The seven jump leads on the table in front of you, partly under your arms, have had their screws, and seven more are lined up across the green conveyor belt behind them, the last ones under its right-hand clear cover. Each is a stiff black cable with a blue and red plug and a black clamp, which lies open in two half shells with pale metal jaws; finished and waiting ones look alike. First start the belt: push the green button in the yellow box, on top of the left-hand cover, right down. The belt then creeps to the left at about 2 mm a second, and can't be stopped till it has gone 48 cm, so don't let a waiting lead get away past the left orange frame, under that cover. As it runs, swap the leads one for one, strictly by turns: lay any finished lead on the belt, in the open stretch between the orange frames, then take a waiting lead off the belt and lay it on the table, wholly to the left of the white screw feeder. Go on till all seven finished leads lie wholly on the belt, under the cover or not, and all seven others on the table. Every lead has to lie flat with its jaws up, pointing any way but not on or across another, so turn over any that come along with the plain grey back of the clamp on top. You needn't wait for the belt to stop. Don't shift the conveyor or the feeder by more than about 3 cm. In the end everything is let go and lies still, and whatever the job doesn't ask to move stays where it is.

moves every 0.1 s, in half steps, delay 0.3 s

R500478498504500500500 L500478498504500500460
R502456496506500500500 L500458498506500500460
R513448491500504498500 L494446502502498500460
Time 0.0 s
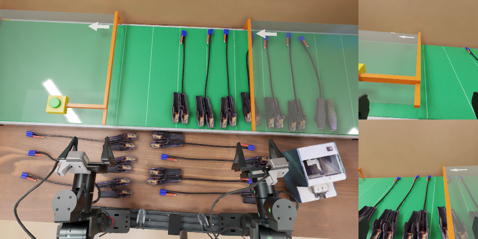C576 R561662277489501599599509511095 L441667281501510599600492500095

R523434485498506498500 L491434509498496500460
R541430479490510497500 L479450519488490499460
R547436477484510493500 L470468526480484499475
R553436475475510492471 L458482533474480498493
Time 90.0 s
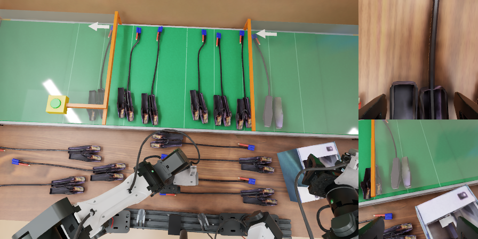C576 R598644262519565574597500476066 L504712253531595503502503400063

L498500504
L498498504
L498498504
hold
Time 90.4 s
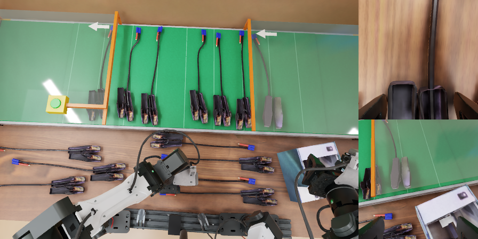C576 R598644262519565574597500476066 L504712253531595503502502400063

L498500502500500500468
L498500502500500500468
L502490506502500496481
L509482509504500494481
L517468513505500492481
L523452517507500488490
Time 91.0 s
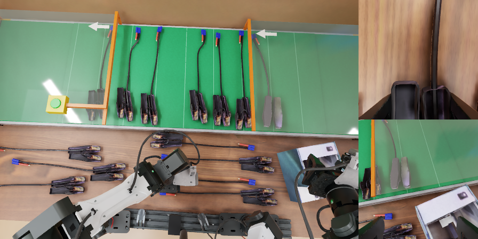C576 R598644262519565574597500476066 L504712253531595503501503400050

L523430517507500488490
L523414519507500488490
L519396523507494490490
L514384527505488492490
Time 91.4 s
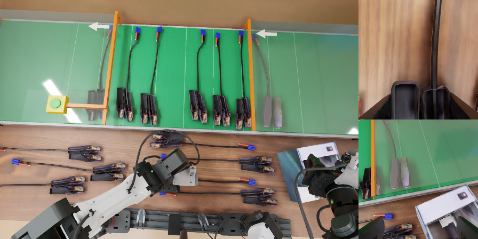C576 R598644262519565574597500476066 L503710253531595503501503400050

L509372546505476492490
L506366564505464490490
L503374578505454492490
L497386584504448496490
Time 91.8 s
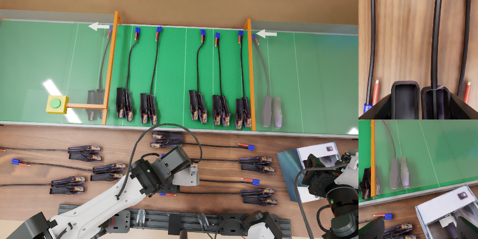C576 R598644262519565574597500476066 L503696254530595503504502400050

L495396586504446498490
L494408589504444500490
L491420587502442500490
L489424587502442500490
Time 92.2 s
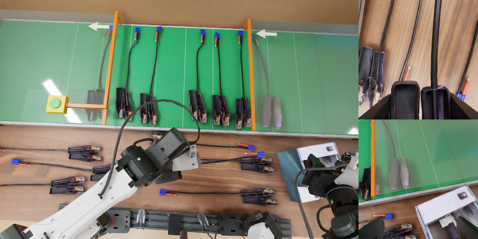C576 R598644262519565574597500476066 L502678265530595509526501403050

L489432587504440500490
L489438587504440500490
L487454587504440500490
L488468589506440500490
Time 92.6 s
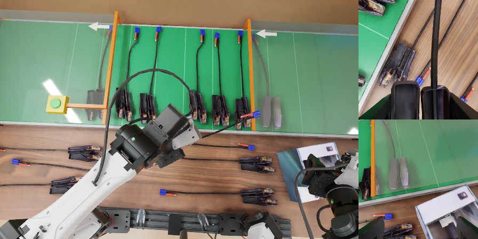C576 R598644262519565574597500476066 L501667278526595516550501413050

L485494587504440500490
L483514585504440502490
L483530585504442502490
L485536585506442500490
